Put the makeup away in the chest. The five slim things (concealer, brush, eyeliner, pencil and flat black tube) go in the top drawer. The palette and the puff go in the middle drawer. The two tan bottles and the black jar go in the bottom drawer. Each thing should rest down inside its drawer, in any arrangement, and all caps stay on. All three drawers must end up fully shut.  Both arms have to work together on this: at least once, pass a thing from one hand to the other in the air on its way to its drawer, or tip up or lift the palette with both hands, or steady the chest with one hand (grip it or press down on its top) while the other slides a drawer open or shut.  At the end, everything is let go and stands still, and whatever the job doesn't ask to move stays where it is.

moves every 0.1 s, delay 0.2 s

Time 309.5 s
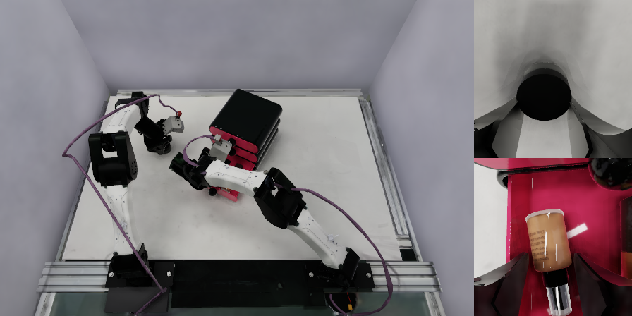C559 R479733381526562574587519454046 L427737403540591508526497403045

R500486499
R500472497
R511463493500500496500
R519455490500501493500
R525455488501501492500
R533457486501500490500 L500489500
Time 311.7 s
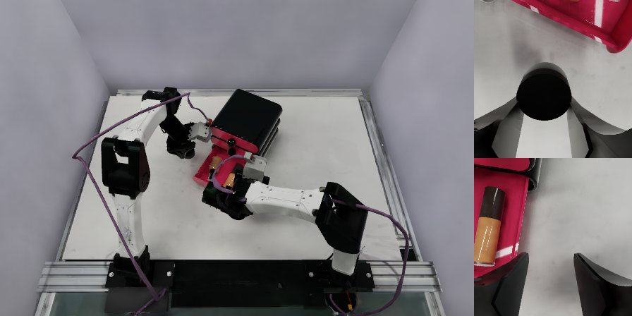C559 R516713349530555578594497466046 L457720385539592491489495401045

R516494481510494506500 L539481465501516499490
R517496482510494506500 L538484464501516498490
R515497484510494507500 L536486465502515498490
R514498487509495507500 L532487468502514498490
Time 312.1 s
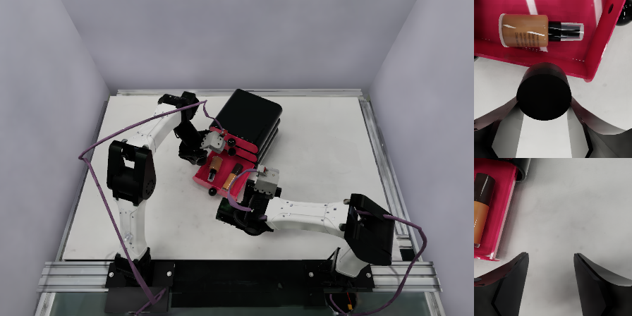C559 R523712340521552583596503474046 L470718376537592483470494405045

R510497492508496506500 L526486477503511498490
R504496498507498504500 L521491487504508497490
R500497502506500502500 L515496492503505497490
R498498504506501501500 L512499494503504497490
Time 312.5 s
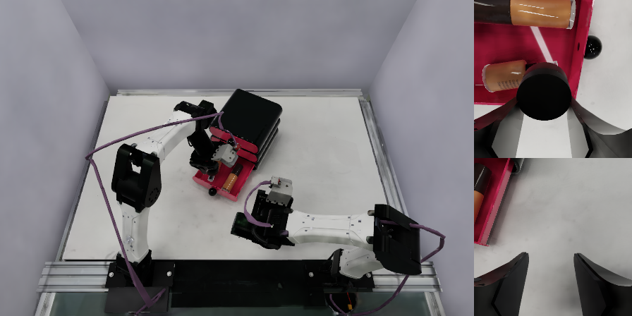C559 R526712336514550585597510478046 L478719369534591478459494409045

R499498503505501500500 L511499496503503497490
R500499503505501500500 L511498496503503497490
R500499503505501499500 L510498496503503498490
R500499503505501499500 L510498496502503498490
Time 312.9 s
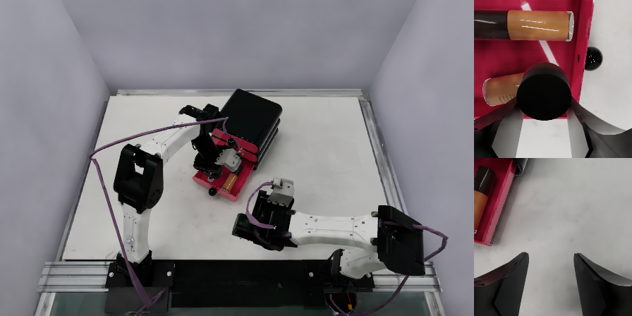C559 R526712337514550586597511478046 L480722368534592479457495410045

R500499503504500499500 L510499496502503498490
R501500503504500499500 L509500496501503498490
R501500503504500499500 L507500495
R501500503504501499500 L505499496
